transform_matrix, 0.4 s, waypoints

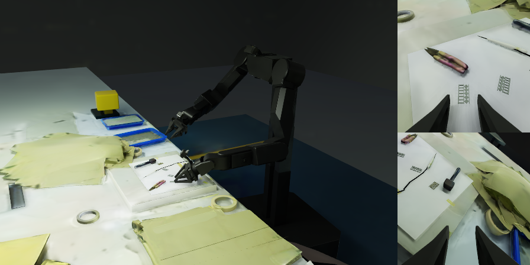R 501 -115 126, 81 39 -44, 57 -72 40, 34. L 568 233 48, 81 -30 -50, -35 -94 -1, 36. Camera 1006 1677 819, -33 -88 -34, -94 35 0
right matrix: 0.157 0.566 0.809 0.501 0.576 -0.718 0.390 -0.115 0.802 0.405 -0.439 0.126; gripper: 0.034
left matrix: 0.462 -0.353 0.814 0.568 -0.180 -0.936 -0.303 0.233 0.869 -0.007 -0.496 0.048; gripper: 0.036

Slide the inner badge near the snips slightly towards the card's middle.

right matrix: 0.159 0.567 0.808 0.501 0.576 -0.718 0.391 -0.115 0.802 0.403 -0.441 0.126; gripper: 0.035
left matrix: 0.490 -0.402 0.773 0.538 -0.234 -0.915 -0.327 0.237 0.839 -0.021 -0.543 0.084; gripper: 0.037
